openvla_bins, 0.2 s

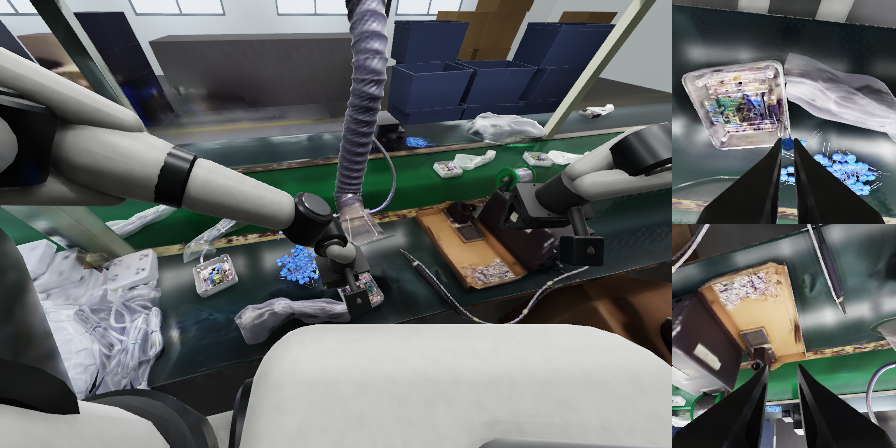R 353 1 422, 0 45 89, -100 -2 1, 26. L 12 142 503, -1 68 73, -95 22 -21, 10. Base. Camera 529, 1 -69 -72

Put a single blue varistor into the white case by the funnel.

128 128 128 128 128 128 74 155 136 137 126 130 130 12 128 128 128
